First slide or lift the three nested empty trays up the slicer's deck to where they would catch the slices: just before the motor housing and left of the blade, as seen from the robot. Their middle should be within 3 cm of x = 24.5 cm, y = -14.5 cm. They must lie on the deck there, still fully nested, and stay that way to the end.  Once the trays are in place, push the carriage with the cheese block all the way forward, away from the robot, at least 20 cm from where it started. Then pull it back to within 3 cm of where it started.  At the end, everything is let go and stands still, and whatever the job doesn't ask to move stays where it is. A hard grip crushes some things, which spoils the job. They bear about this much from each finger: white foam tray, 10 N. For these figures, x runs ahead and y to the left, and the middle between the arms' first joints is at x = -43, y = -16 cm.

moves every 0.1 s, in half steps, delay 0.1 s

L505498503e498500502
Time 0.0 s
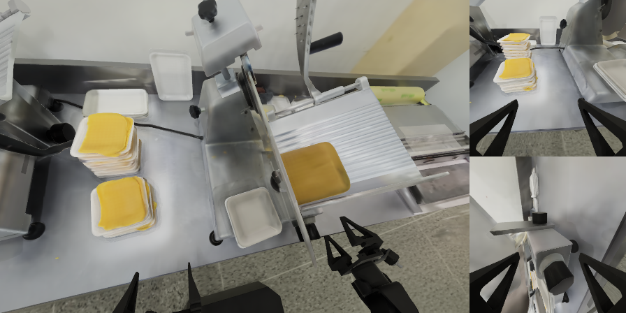C559 R591616264483539590509592462100e597626153 L482612242486535593599499515099e490624125

L522492516502502498500e496500517
L543488527503506495500e488500529
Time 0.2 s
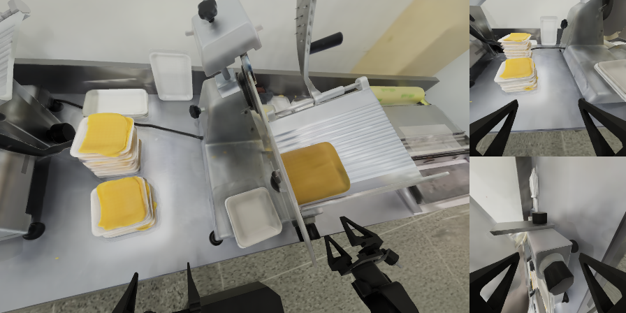C559 R591616264483539590509592462100e597626153 L482612242485535592599498517099e490624125

L566484537503510495500e481498541
L576474545505512497500e472496558
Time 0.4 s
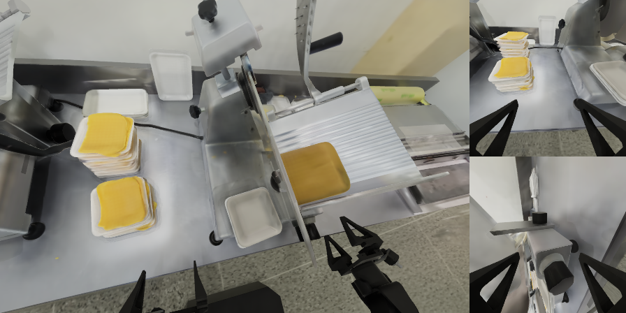C559 R591616264483539590509592462100e597626153 L486612244487535593599496515099e489624127

L588474544503512497500e467492565
L599484539502514498500e469490571
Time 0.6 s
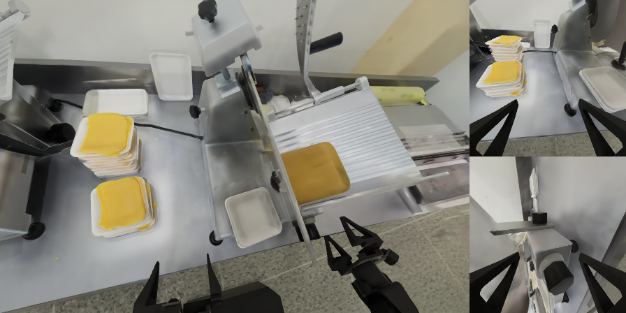C559 R591616264483539590509592462100e597626153 L493609247490533594599494513099e487624132

L610486533502516500500e468486575
L606492523498514502500e468482577
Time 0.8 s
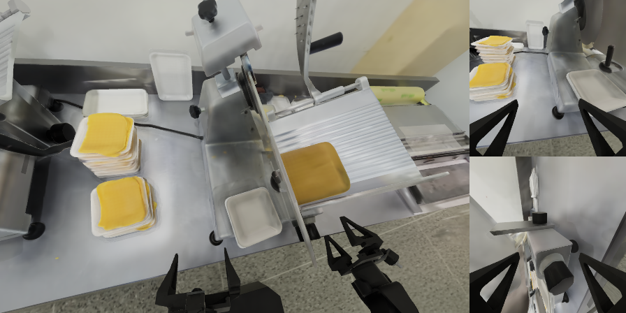C559 R591616264483539590509592462100e597626153 L503607250493533594599491510099e484623138

L605498513497514505500e468478577
L599506504499514504500e470476576
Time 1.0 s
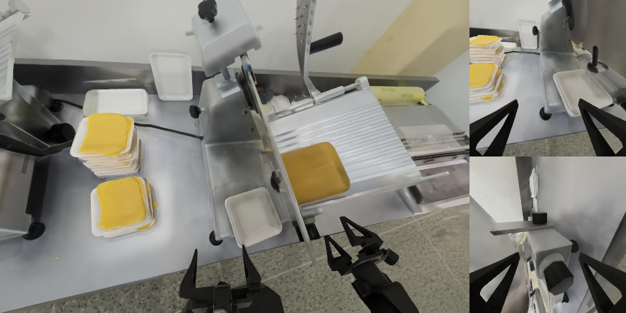C559 R591616264483539590509592462100e597626153 L513606252496533594599490507099e481621145

L591514494498514509500e471474572
L577522487494512510500e474472567
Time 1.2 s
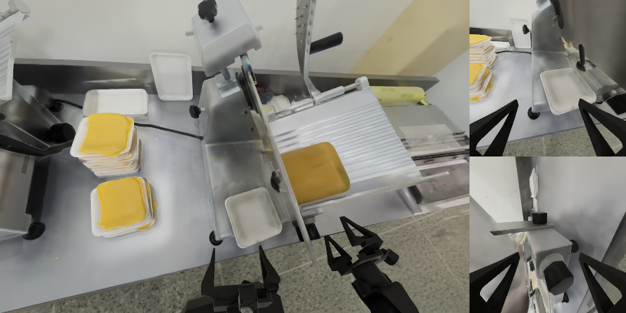C559 R591616264483539590509592462100e597626153 L522607251499534594599491504099e479619152

L564524484496510511500e479472562
L549524483496508511500e482474555
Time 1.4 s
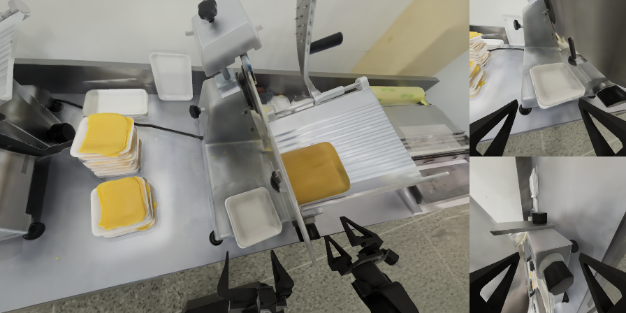C559 R591616264483539590509592462100e597626153 L529609249501535594600492502099e477617158

L535528482496506511500e482476547
L523522485498504511500e484478540
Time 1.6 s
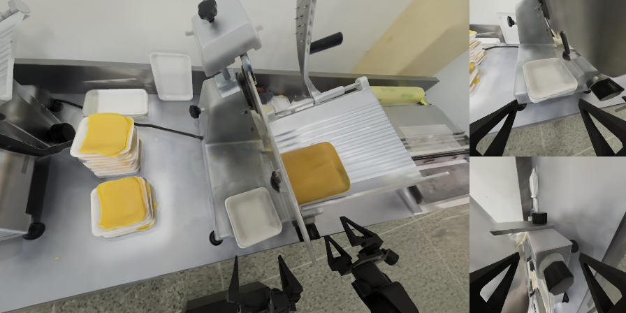C559 R591616264483539590509592462100e597626153 L534611246502537593600494500099e476615163

L516520488498504511500e487482532
L507512496500504508500e490486521
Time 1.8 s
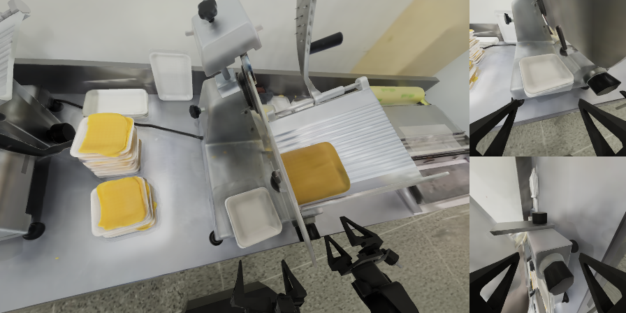C559 R591616264483539590509592462100e597626153 L536613244502537593600496500099e475614166

L500508502499502506500e492492512
L493504506
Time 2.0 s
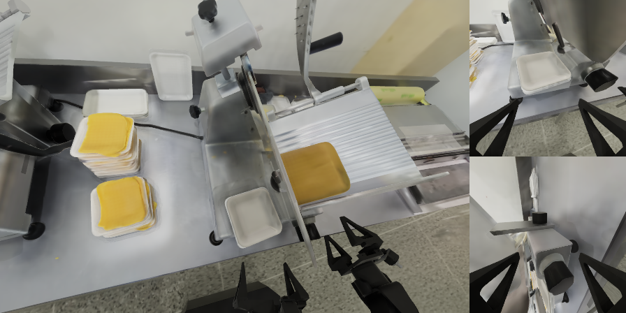C559 R591616264483539590509592462100e597626153 L537614243502538593600497498099e475613167

L495502507
L495502507
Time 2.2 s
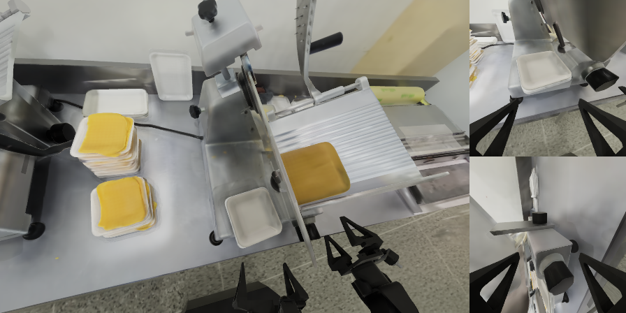C559 R591616264483539590509592462100e597626153 L537614243502538592600497499099e475613167

L495502507
L495502505
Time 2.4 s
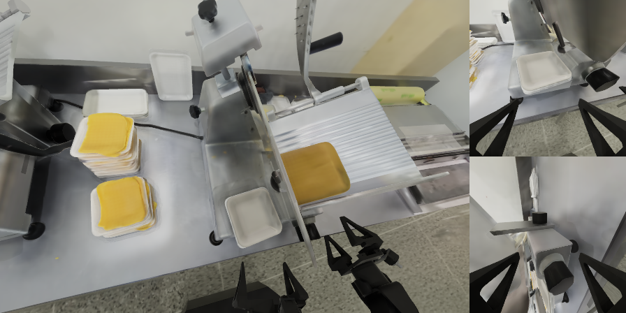C559 R591616264483539590509592462100e597626153 L537614244502538593600498498099e475613168

L497502503
hold
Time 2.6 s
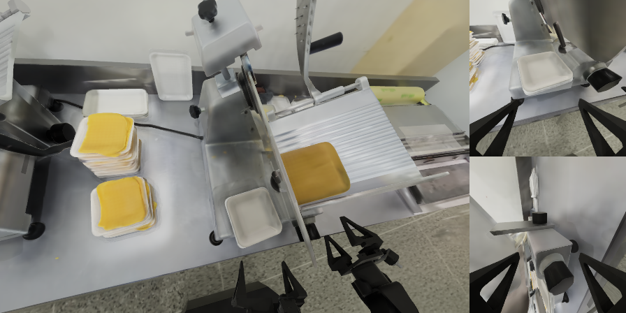C559 R591616264483539590509592462100e597626153 L537614244502538593600499499099e474612168

hold
hold
R508472498507498494500 L509508512500486500486
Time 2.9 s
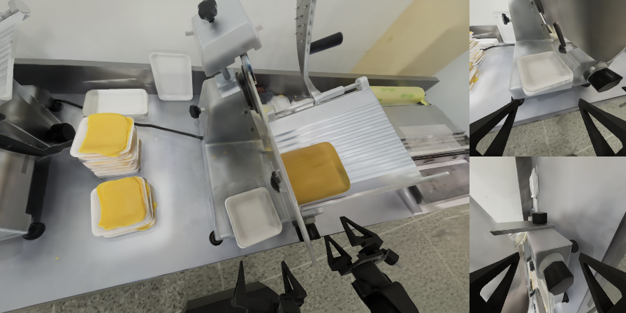C559 R591616264483539590509592462100e597626153 L537614244502538593600499499099e474612168

R518444498515496486500 L515514523500470500486
R522422497523496483500e564502512 L540520532499466496478
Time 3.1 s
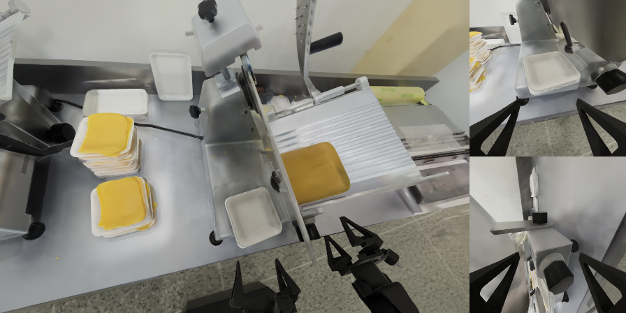C559 R591614264482538591510592463100e598626154 L534616245493537593600502507088e477613169

R528416498523496483500e578500517 L548516532499466494486
R525420492520494481500 L532520532498466498480
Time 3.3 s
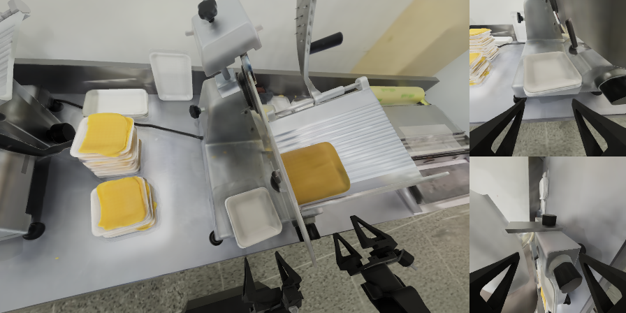C559 R594607265484532593516594470100e604626155 L538617248482537591598500519073e487615171

R523422493521496483500 L520520533498468498488
R521420495523496483500 L511512532498482498494e566508500
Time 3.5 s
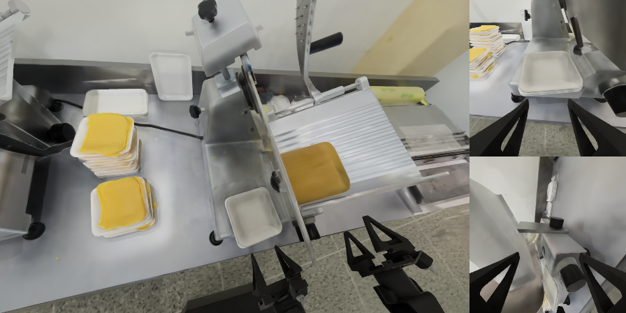C559 R596599264484526595523595478100e611626157 L540620251469537588595501533057e497616174

R523418495523496483500 L504502534500492498500e536504498
R522414497523494483500e558490530 L486502536499494494500
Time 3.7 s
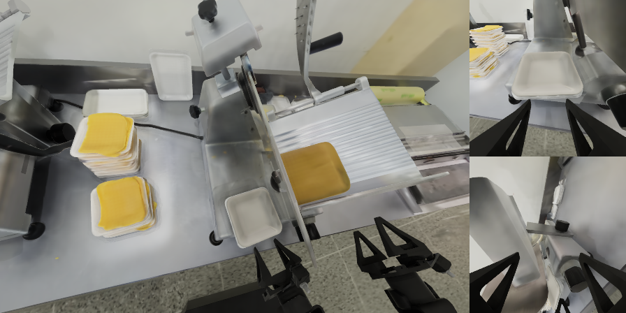C559 R598594263484523596527595482100e614625158 L540619255467536588594502534057e500616174

R520408500525494482500e557488534 L487504542497498495500
R522410499525496482500 L483492551
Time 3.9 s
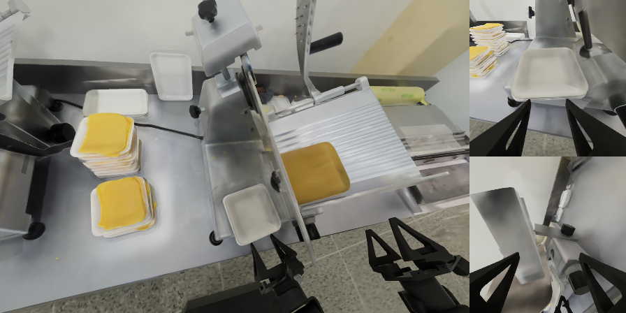C559 R601585263483516597534594491100e620624161 L538621258467538587594502535057e500615175

R520412496525496484500 L477486554
R521412495525496482500 L476494550500500498500
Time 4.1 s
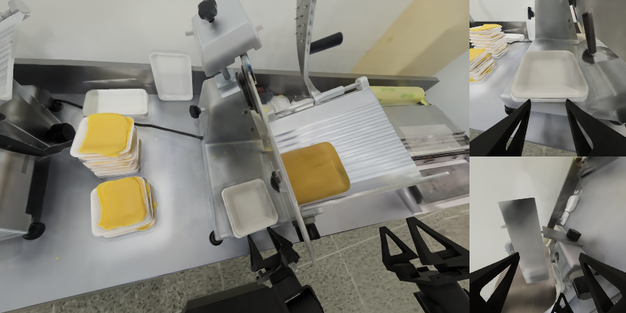C559 R603578263482510598539592498100e625623163 L536620264467537587594501535057e499614178

R524412497523496483500 L478500550
R516440498516498488500 L476498548500500498500
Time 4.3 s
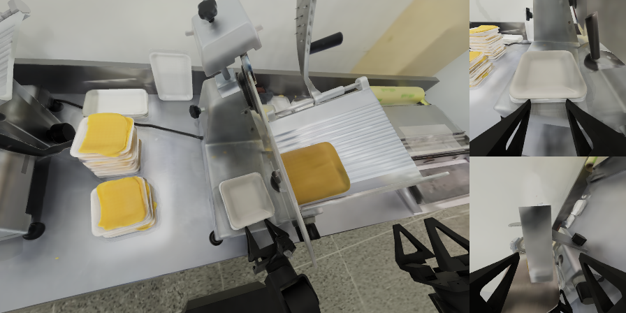C559 R604571263480505598544590505100e629622166 L535620269468537587594501534057e499612180

R510468500509502496500 L472496549499502496500
R504490499 L472494549499504496500
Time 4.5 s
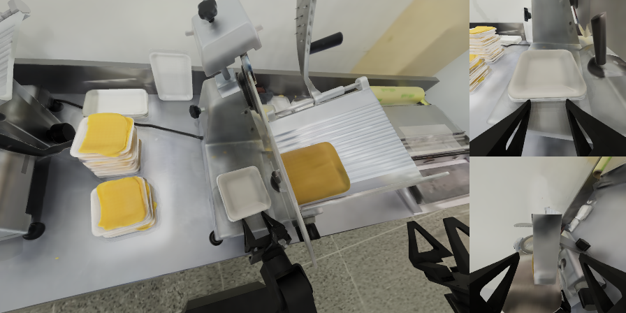C559 R605568263480502598546589507100e631621168 L533620272470537588595501532057e498611182

R504492499 L462492550500502500500e471478527
R502492498 L470496531e478482521
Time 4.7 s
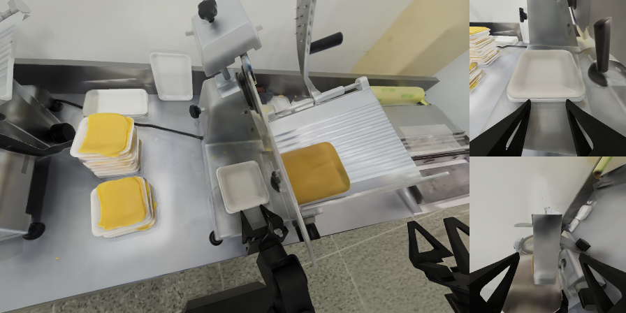C559 R605568263480502598546589507100e631621168 L532619277472538588595500530057e496610184

R502492498 L476494528500502502500
R502492498 L489500525500506498500
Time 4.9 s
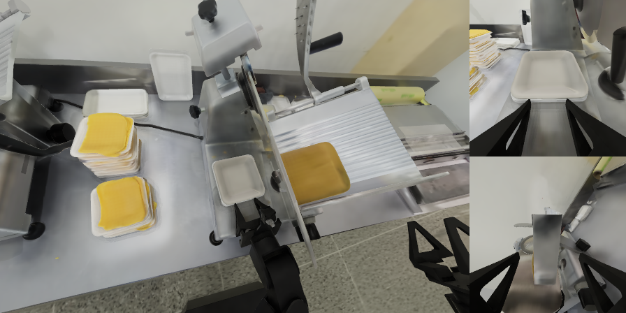C559 R605568263480502598546589507100e631621168 L528618281472537589595501530057e494608186

R502494500 L481500527500504498500
R500496500 L476496520
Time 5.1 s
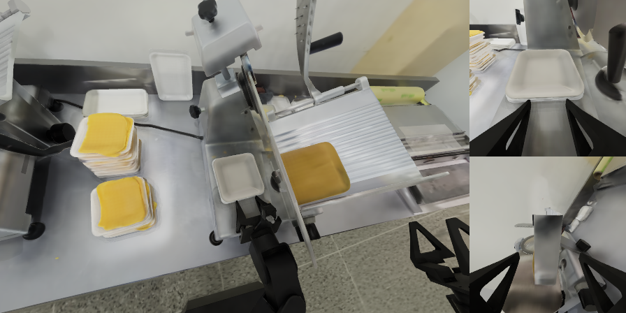C559 R605568262480502598546589508100e631621168 L528619284476538589597501526057e493607187

Re486504501 L479496517
Re486504501 L489500515500502498500
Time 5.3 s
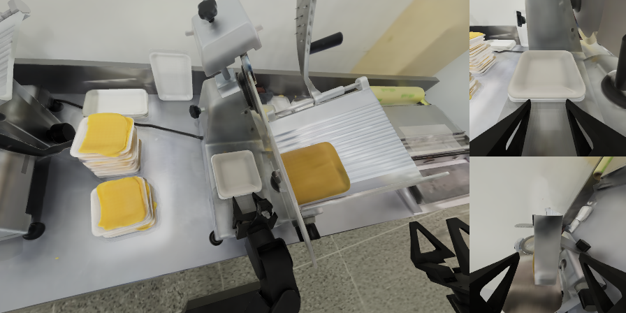C559 R606568262481502598547588508100e631621168 L527618285475537589596501526057e492606187

L487500517e486488511
L483496516500500498500e484486512
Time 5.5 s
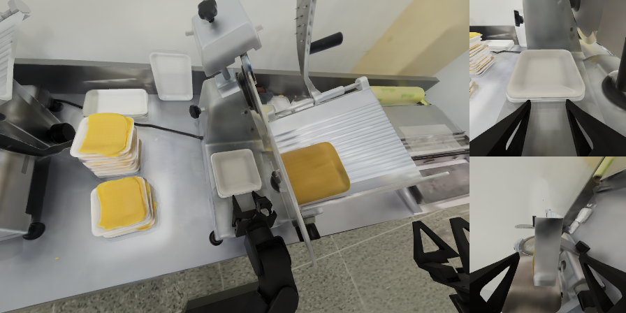C559 R606567262481501598547588508100e630621168 L526619286477538590597500525057e491606188

L485494518500502502500
L495500513
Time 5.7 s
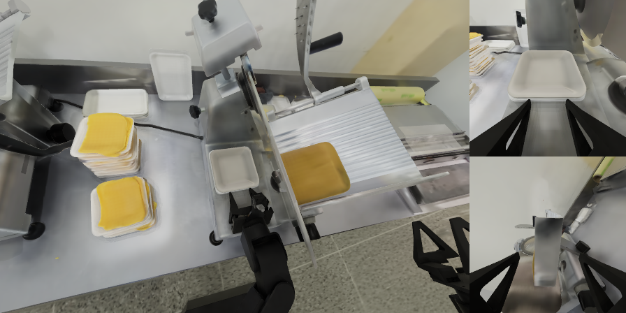C559 R606567262481501598547588508100e630621168 L524617288477537590597501525057e490604189

L494502510500502498500
L495500507
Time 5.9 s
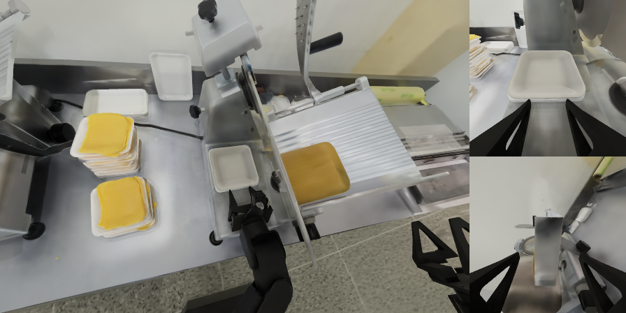C559 R606567262481501598546588508100e630621168 L524618289478537590597501524057e489604190

L495498503
L494498501
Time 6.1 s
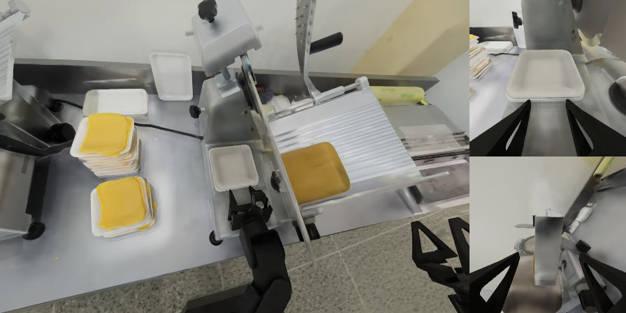C559 R606567262481501598546588508100e630621168 L524618289478537590597501523057e489604190

L496500501
L496500501
hold
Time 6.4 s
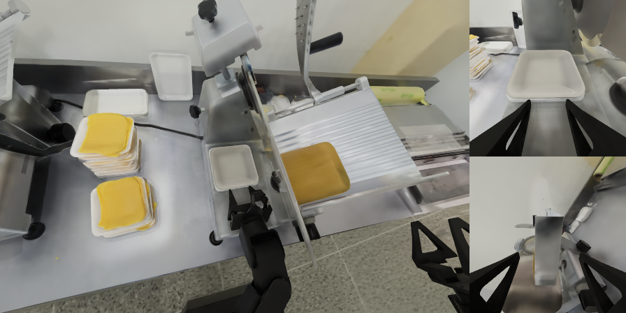C559 R606567262481501598546588508100e630621168 L524618289478537590597501523057e489604190

hold
hold
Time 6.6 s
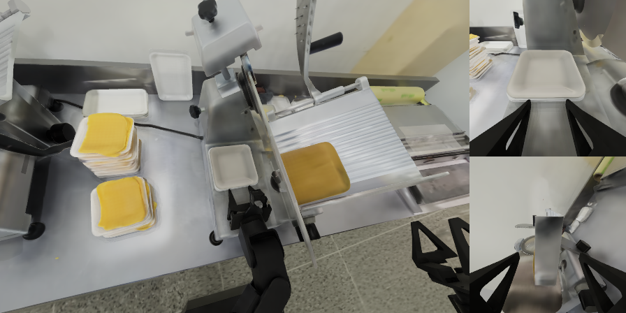C559 R606567262481501598546588508100e630621168 L524618290478537590597501523057e489604190

hold
R501498531 L506498480
R499496562 L509494459
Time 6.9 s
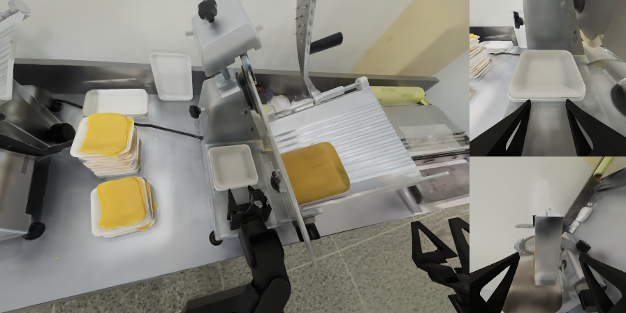C559 R606567263481501598546588509100e629621169 L523618289478538590597500524057e489604190

R500500555 L511492465
R500510555 L521494454
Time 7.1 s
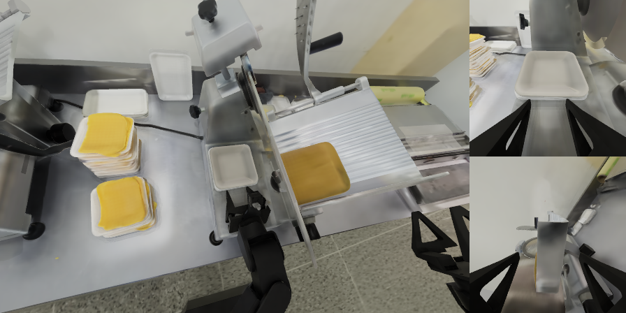C559 R606564268481499598546588510100e629620173 L522616287476537590597500525057e488604189

R497510558 L519494447
R495508550 L517492457
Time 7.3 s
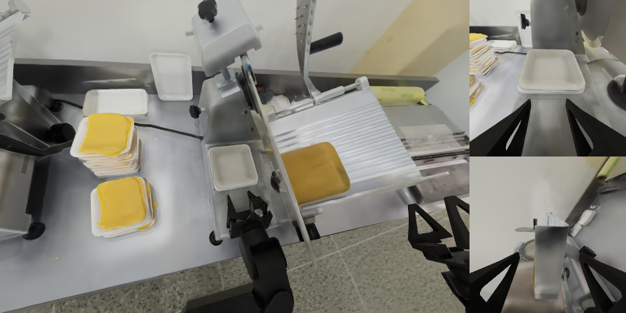C559 R606565273482499598546588509100e628620177 L523616283476538589597500525057e487605187

R493508541 L516490462
R494512538 L513488458
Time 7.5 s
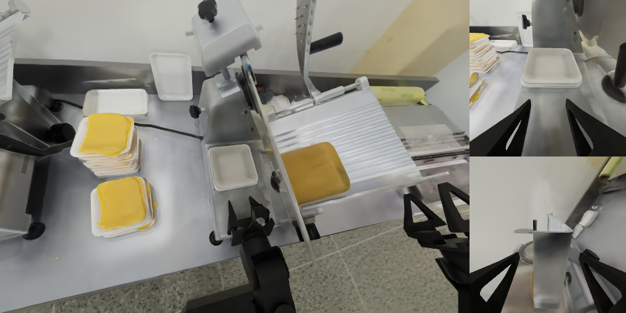C559 R606564277482499598546588509100e627619181 L523615280477538590597500525057e485606186

R492508539 L515490458
R494508530 L514496464
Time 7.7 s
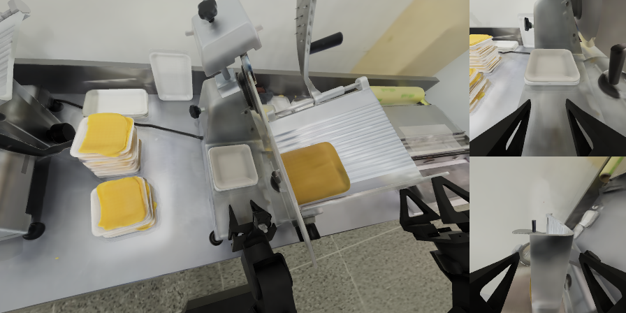C559 R605565280482499598546588509100e627618183 L524613277477538590597500525057e484606185

R495510526498498498493 L514498478
R495508524498498498493 L511498487
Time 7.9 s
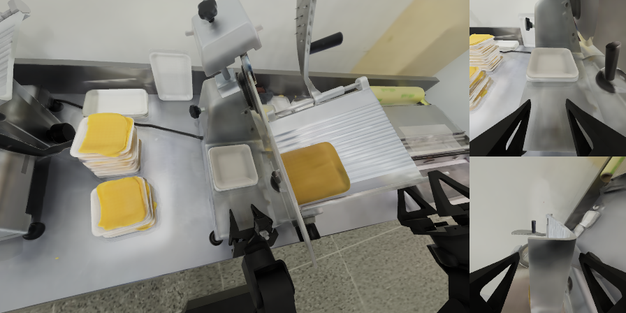C559 R605565283482500598546588509098e626617184 L524613275477538590597500525057e484606184

R497508521498500498489 L508502490
R494506520498500498493 L508502492
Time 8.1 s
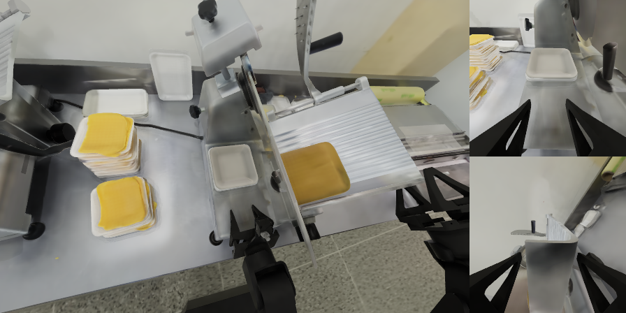C559 R604565285482499598546588509089e626617186 L524612274477538590597500525057e483606184

R494508520 L508502492
R496506519 L508502492
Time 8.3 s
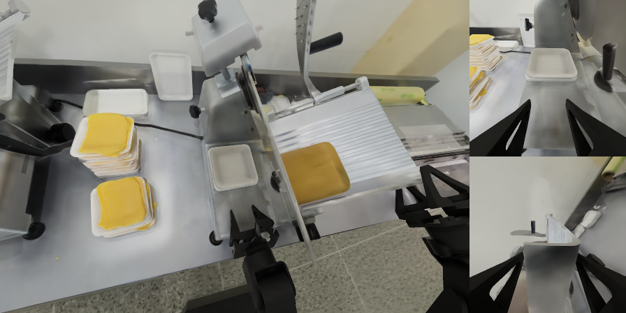C559 R604565286482500598546588509085e626617187 L525612274477537590597500524057e483606184

R497508515 L506504492
R498508511498498498493 L503504495
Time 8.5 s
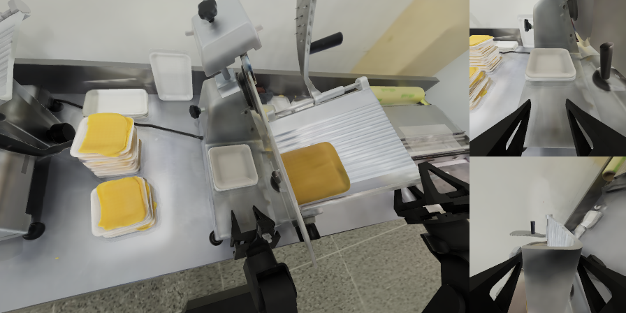C559 R604565287482500598546588509085e626616187 L525612274478537590597500524057e484607184

R497506507498498498493
R499506504500500498486
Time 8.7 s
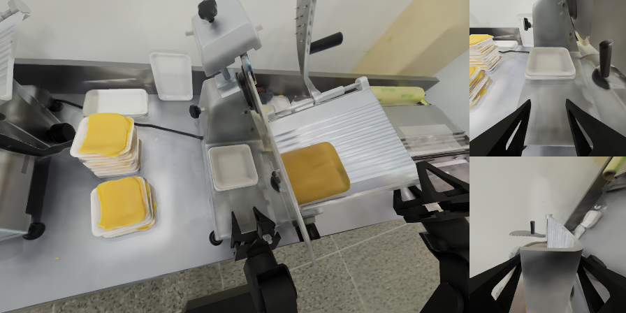C559 R604565288481500598546588509078e626616188 L525613273478537590597500524057e484607184

R499504504500500498486
R498504502500500498486
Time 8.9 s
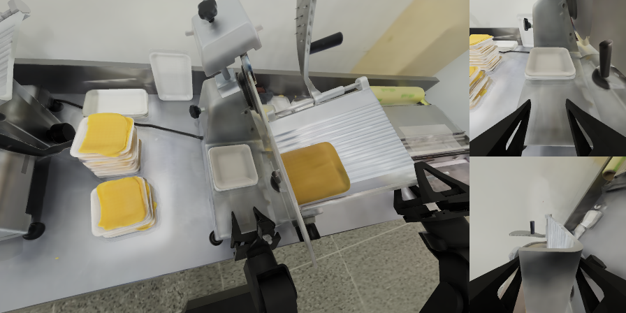C559 R604566288482501598546589508070e626616188 L525613273478537590597500524057e484607184

R498502500500498498486
R496498499502498498486
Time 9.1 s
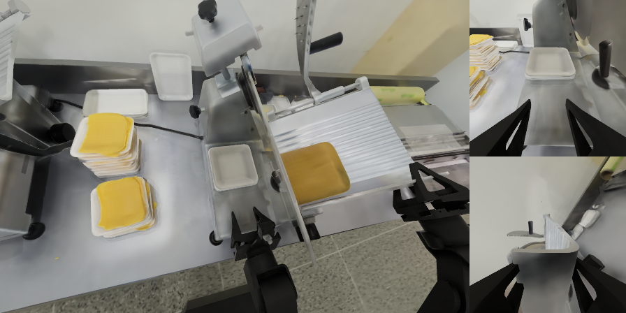C559 R604567289482501598546589507063e626616188 L525613273478537590597500524057e484607184

R496498499502498498493
R494500499500498498493
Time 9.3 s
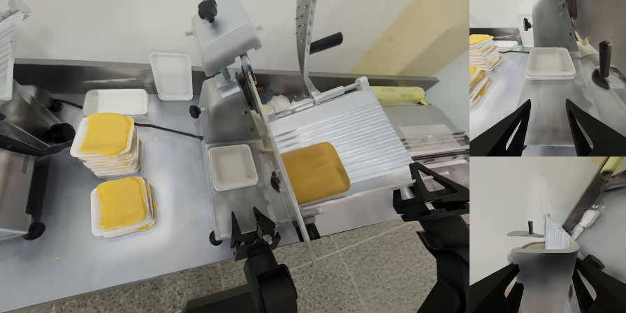C559 R604567289482501598546589507063e626616188 L525613273478537590597500524057e484607184

R494500499500498498493
R494500499
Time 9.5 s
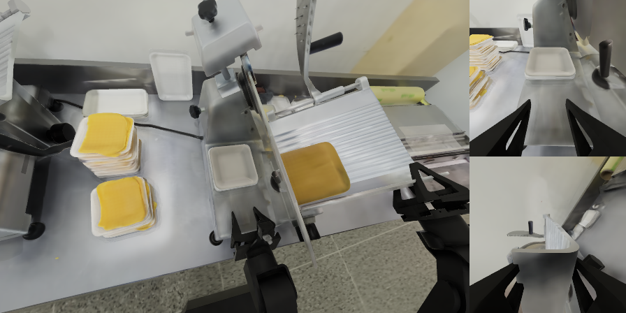C559 R604567289482501598546589507063e626616188 L525613273478537590597500524057e484607184

R494500499
R494500499
R494500499
R494500499
R494500499
R494500499
R494500499
R494500499
R494500499
R494500499
R494500499
R489500523
R484500549
R479496572
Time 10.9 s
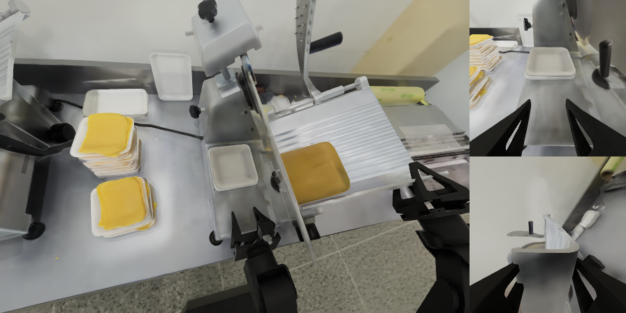C559 R604567290482501598546589507063e626616189 L525613273478537590597500524057e484607184

R477498581
R477498581
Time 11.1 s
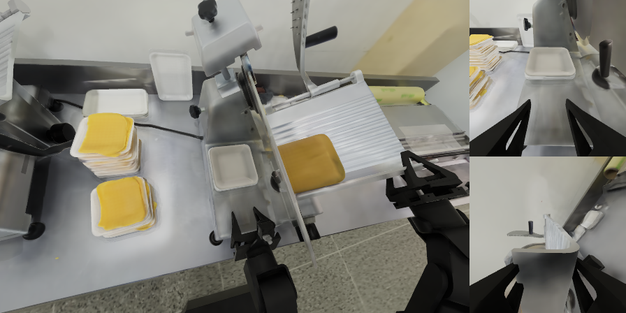C559 R602567299482501598546588508063e624613195 L525613273478537590597500524057e484607184

R485498551
R487498552
